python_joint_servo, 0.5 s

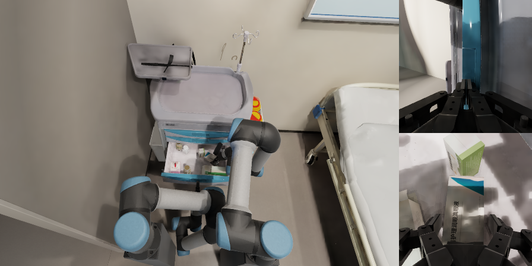R joints -188 -8 96 -187 -61 289, 599 -81 -356, 21 45 -87, 91 -41 0, 70. L joints -260 36 83 -194 36 -17, 378 28 -304, 82 0 58, 58 0 -82, 1. Camera -119 31 1008, 57 0 -82, 4 -100 3
right.servo_j([-3.282, -0.136, 1.673, -3.265, -1.070, 5.037])
right.gripper.move(0.070)
left.servo_j([-4.533, 0.635, 1.441, -3.394, 0.636, -0.305])
left.gripper.move(0.001)

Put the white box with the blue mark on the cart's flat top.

right.servo_j([-3.283, -0.127, 1.667, -3.267, -1.070, 5.040])
right.gripper.move(0.071)
left.gripper.move(0.000)
